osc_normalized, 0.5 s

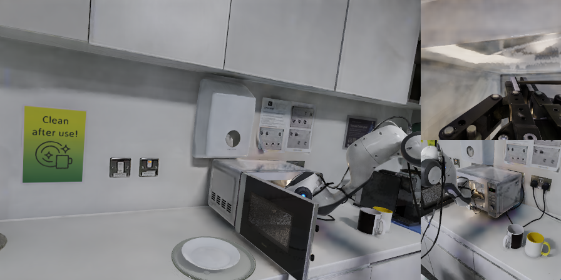R 792 86 71, 85 -34 -41, 38 93 2, 8. Camera -121 975 474, 86 -50 -10, -49 -87 11

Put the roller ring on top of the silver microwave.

[0.001, -0.001, 0.007, 0.001, 0.005, -0.001, 1.00]
